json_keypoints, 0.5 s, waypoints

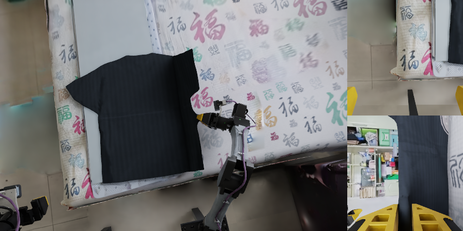R 491 -358 108, 47 86 -20, -2 -21 -98, 9. L 276 322 326, 45 -1 -89, 0 -100 1, 93. Camera 285 -187 1200, 21 -5 -98, -20 -98 1
{"right": {"points": [433.8, -460.7, 131.5, 491.0, -354.6, 122.1, 490.3, -360.7, 93.8]}, "left": {"points": [222.6, 323.0, 433.0, 276.3, 265.2, 326.4, 276.4, 378.2, 325.1]}}

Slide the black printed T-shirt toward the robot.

{"right": {"points": [431.8, -459.8, 128.2, 488.9, -354.5, 115.6, 488.2, -358.4, 96.0]}, "left": {"points": [222.5, 323.0, 433.1, 276.3, 265.1, 326.5, 276.3, 378.1, 325.2]}}
